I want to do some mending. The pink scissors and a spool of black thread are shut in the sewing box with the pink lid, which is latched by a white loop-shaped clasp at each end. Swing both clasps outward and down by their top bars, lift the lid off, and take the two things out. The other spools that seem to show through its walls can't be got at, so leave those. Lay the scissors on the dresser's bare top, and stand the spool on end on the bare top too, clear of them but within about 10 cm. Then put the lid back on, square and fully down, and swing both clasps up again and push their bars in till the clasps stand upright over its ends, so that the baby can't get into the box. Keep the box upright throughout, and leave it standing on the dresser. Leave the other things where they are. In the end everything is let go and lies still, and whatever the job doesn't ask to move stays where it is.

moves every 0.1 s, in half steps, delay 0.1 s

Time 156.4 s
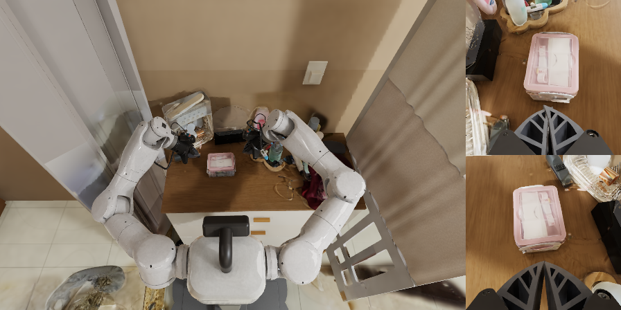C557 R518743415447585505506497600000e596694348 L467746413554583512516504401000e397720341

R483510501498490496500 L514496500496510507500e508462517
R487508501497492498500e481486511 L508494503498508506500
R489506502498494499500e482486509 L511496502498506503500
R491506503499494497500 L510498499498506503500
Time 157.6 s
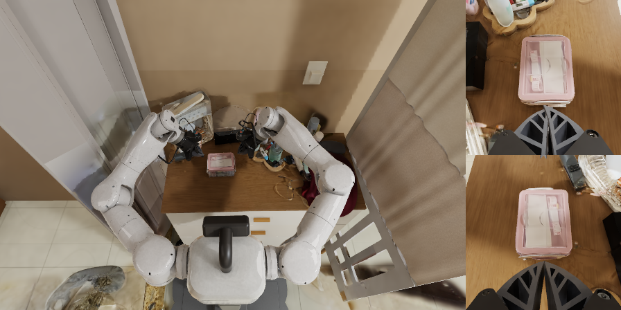C557 R513745415450586498495499600000e589691353 L471745413550587503506500400000e400710346

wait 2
R479518498 L518518498
R463530494 L532532495
R463528490 L534532489
R476524493 L524528492e500492500
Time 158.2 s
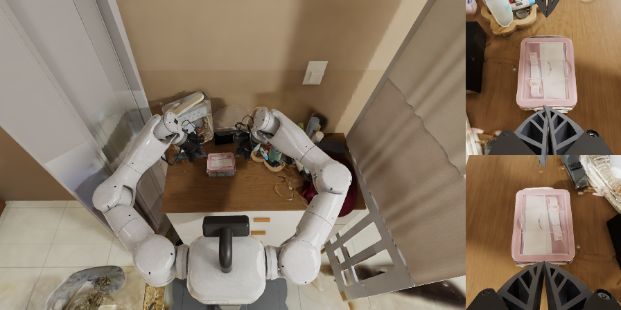C557 R508749415450587498495499600000e588693354 L474749413550587504506501400000e401711346

R482524495 L518528495e498486499
R484522494 L507524497
R486518496 L507518497
R489514498 L508516496
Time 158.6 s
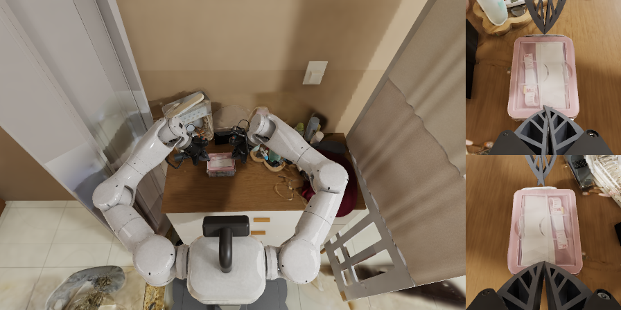C557 R505754415450587498495499600000e586695355 L477754412550587503506500400000e401710346

R491512496 L508516496e500488500
R492508497 L507512497e499484502
R495508497 L499510502
R498510499 L499510502
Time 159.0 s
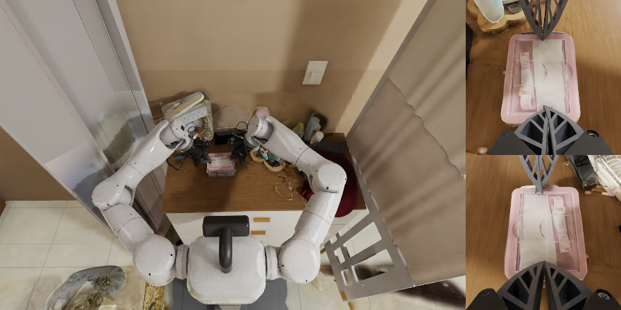C557 R504757414450587498495499600000e586696356 L479756412550587503506500400000e401709346

R499512497 L498514499
R501506498 L499510497
R501506498 L501506498e498490499
R501506498 L501504498e500488500
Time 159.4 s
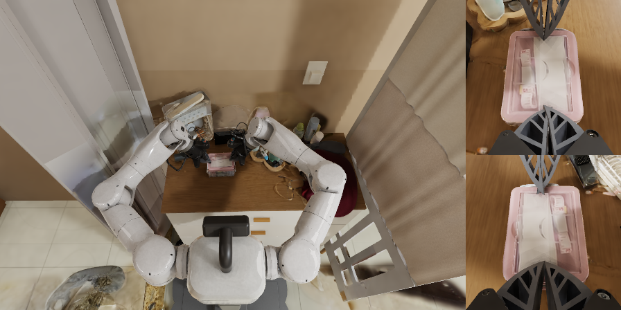C557 R504758414450586498495499600000e586697356 L479758412550586503506500400000e400709346

R501504498 L498504499
R501504498
R501504498
R501504498
R501504498
R501504498
R508504498 L491504499
R518504498 L482504498
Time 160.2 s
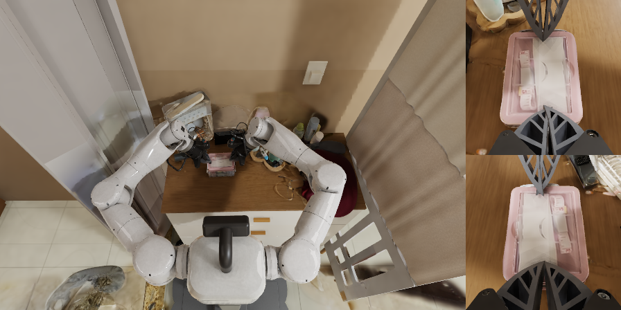C557 R504758414450586498495499600000e586697355 L479758412550586503505501400000e400708345

R521504497 L478504497
R520504499 L479504498
R519504501 L482504498
R519506501 L482504498
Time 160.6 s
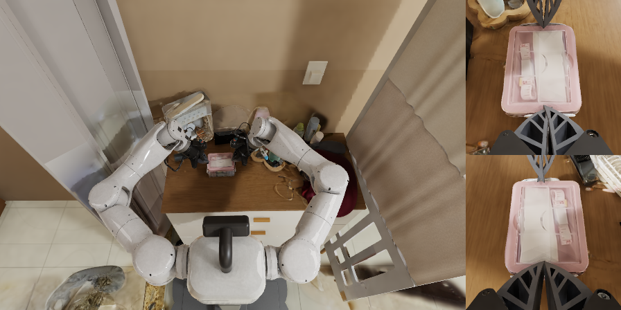C557 R507758414449586498495499600000e588697354 L475758412550586503505501400000e399708344

R519506501 L482506498e491486492
R519506501 L482510498e491486492
R514510500 L479514498
R513514499 L481520499
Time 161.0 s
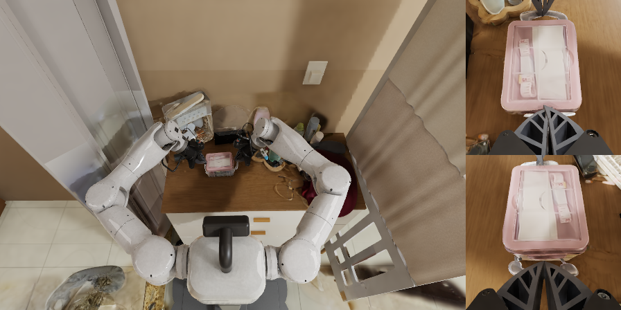C557 R510759415450586498495499600000e589697354 L473758411551586503505501400000e397706343

R510518499 L487526498
R507520500 L494524498
R503520499 L500516500
R501518498 L500514500
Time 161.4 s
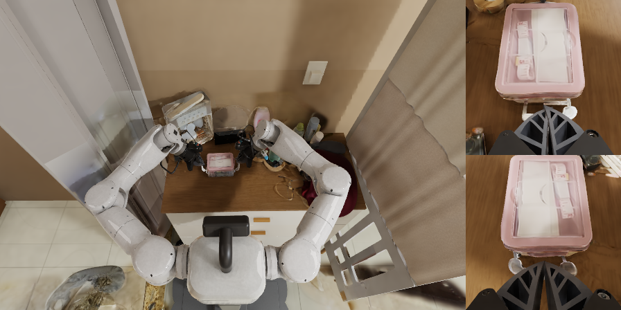C557 R511763415450587498495499600000e590699353 L470763411550587503506500400000e396707342

R501502498 L500500500
R499488497 L502484501
R498484503 L504482508500500500536
R497488505 L506484513501500498536
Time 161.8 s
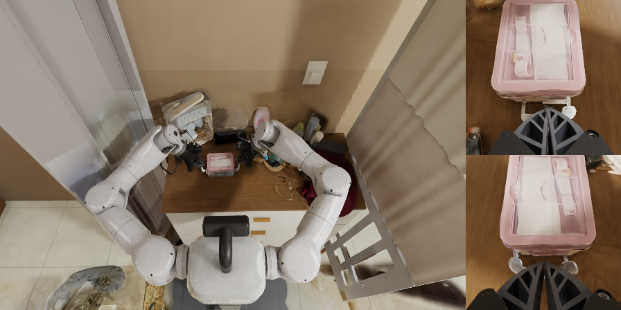C557 R512763414450587498495500600000e590699353 L470764411549587503506500400005e396708342

R496490507 L508488513501500498525
R496490507 L508488513501500498506e508484510
R496490507 L508486513e509482511
R496492507 L504486512
